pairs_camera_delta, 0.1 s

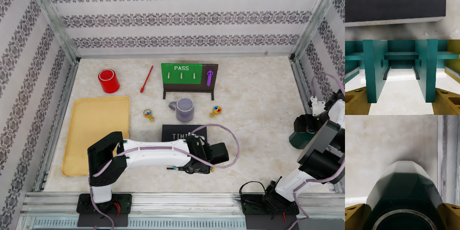R 531 58 957, 4 32 95, 100 7 -7, 73. L 80 185 919, 6 27 96, 99 6 -8, 58. Camera 963, -3 -51 -86

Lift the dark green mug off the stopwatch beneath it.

R: position x=-1 y=-1 z=-3 rotation rx=+0.3 ry=+0.1 rz=-0.1 grip=-7 | L: position x=+0 y=-1 z=-2 rotation rx=+0.0 ry=+0.1 rz=+0.0 grip=-16
